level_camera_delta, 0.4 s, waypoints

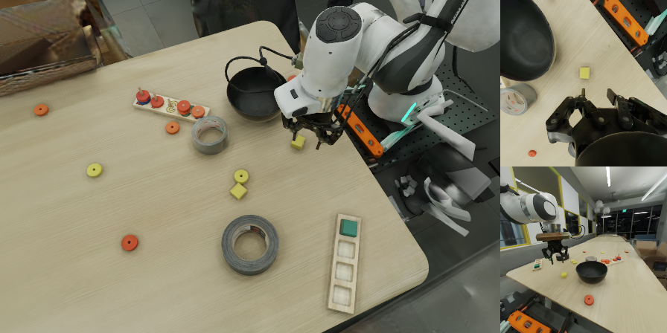R 134 711 435, 0 100 1, 91 0 -42, 53. Camera 795, 0 89 46, 100 0 0

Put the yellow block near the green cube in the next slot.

R493509532499501500499
